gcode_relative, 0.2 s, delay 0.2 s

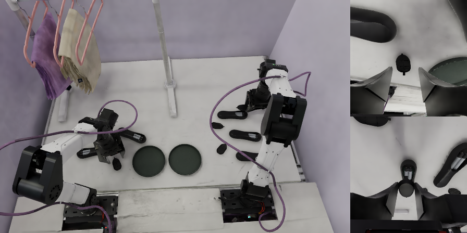R 385 -378 78, 2 -8 -100, -100 5 -3, 33. L 188 223 36, 7 1 -100, 36 -93 1, 56. Camera -166 -26 967, 50 -1 -86, -5 -100 -1

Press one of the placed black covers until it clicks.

T1 G91 G1 X-0.9 Y0.5 Z-5.6 A-0.1 B0.1 C0.1 S22.4
T2 G91 G1 X-0.7 Y0.0 Z-0.5 A0.0 B0.0 C0.0 S56.3
